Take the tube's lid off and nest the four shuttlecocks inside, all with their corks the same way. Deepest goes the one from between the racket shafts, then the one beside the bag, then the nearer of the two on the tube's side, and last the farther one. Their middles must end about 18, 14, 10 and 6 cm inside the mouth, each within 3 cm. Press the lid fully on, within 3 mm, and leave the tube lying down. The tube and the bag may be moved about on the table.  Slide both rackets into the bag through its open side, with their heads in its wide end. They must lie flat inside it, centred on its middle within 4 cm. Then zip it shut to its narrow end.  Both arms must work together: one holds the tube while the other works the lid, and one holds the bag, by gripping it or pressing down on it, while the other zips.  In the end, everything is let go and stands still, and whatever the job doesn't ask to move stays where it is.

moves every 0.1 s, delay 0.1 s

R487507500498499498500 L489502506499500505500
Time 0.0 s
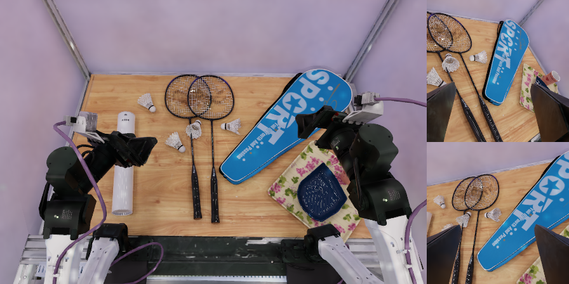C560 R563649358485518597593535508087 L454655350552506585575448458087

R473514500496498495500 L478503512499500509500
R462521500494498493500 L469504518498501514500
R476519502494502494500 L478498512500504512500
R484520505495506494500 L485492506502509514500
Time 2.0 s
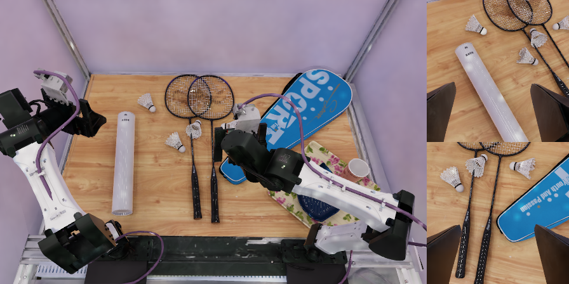C560 R512680356480550584598508519087 L413664374541542581591491459087

R473504499499503501500 L495493498502502507500
R465504499498502502500 L499489496503501505500
R472504499 L500487498503501503500
R473505499498502502500 L500487498503500503500
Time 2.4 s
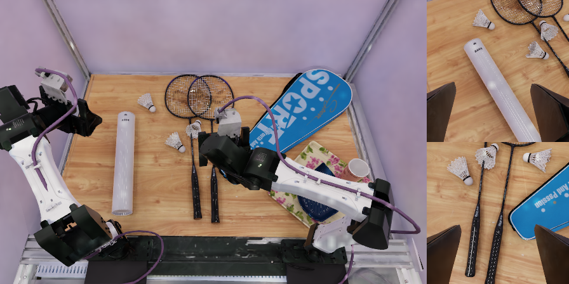C560 R502685355480554581598507520087 L410666375540545580591495458087

R471504498498502504500 L500487498503500502500
R462505497498502505500 L500489498503500502500
R469505496498502504500 L500493498
R468507495497501505500 L501495498
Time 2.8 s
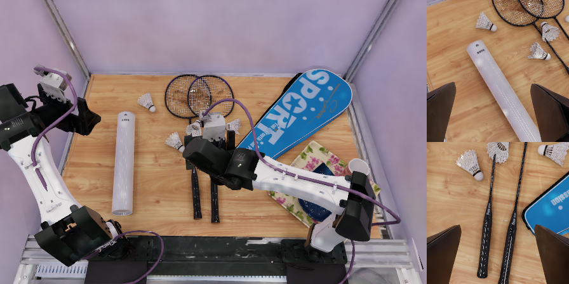C560 R491691354479558579598508520087 L410664375539544581591497458087

R467506495497502506500 L501497499
R460506494497501508500 L501498499
R466504494497501507500
R466507493497501508500
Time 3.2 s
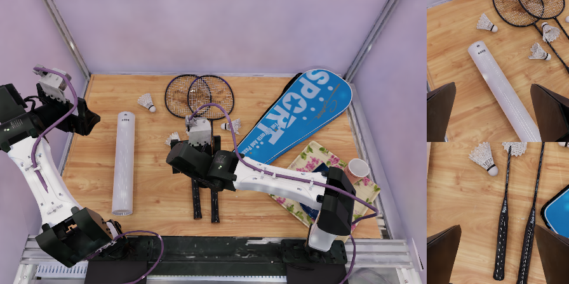C560 R481697352478561576598511519087 L410663374538544581591498458087

R463505494497501510500
R456505493497501512500
R462503494497501511500
R461505493497501512500
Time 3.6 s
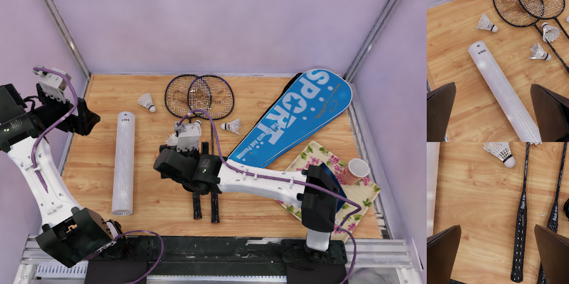C560 R473702350476563574597515518087 L410663374538544581591498458087

R460504493497502514500
R453504492497502516500
R459502493498501514500
R459503492497501514500
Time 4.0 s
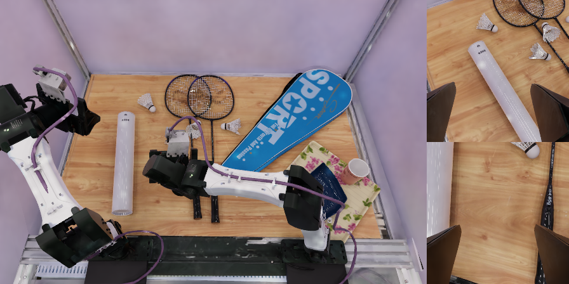C560 R464708348472564571596523517087 L410663374538544581591498458087

R458502493497502515500
R451503492496502517500
R458501493497502514500
R459504491497501514500
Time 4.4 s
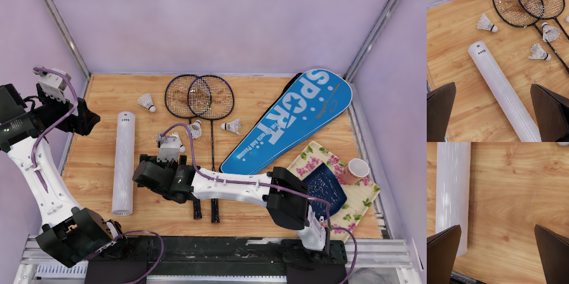C560 R452714346466564569593534515087 L410663374539544581591498458087

R458502491497502514500
R453502491497502516500
R458500492497502514500
R464501492497501513500
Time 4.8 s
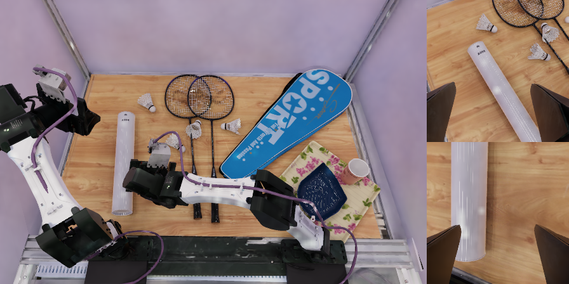C560 R443719344462564567590541513087 L410663374539543581591498458087

R469497494498501512500
R470494496498501512500
R471493496499501511500
R475493495499501510500
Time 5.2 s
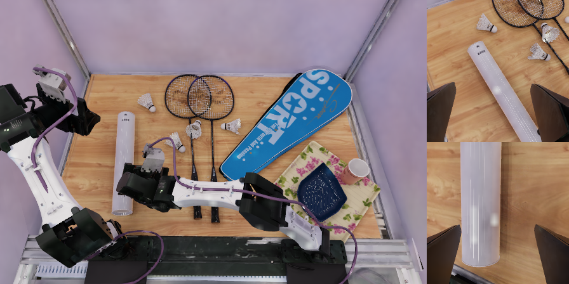C560 R435723342457563565587548511087 L410663374539543581591498458087

R478493495499501508500
R481492495499501508500
R481491496499501507500
R483492496500501507500
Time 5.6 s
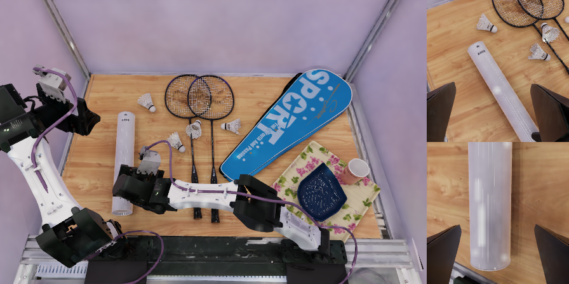C560 R432724341455562564585551509087 L410663374539543581591498458087

R483492497500501507500
R486492497500500506500
R488490497500500505500
R489488498501500505500
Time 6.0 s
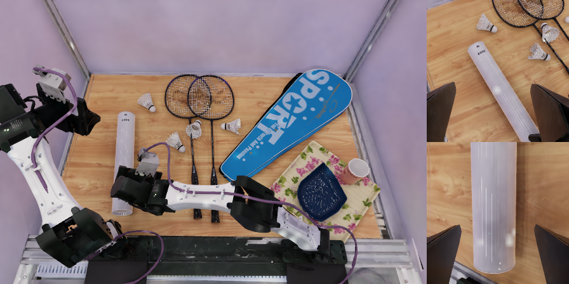C560 R430725340454562564584553509087 L410663374539543581591498458087

R490486498501501505500
R491488498501501505500
R491488498501501504500
R493490499501500503500
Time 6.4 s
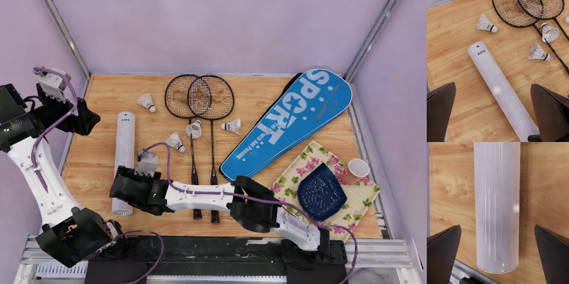C560 R428724340453561564583555509087 L410663374539543581591498458087

R496493500
R500499502
R502501502
R502501502
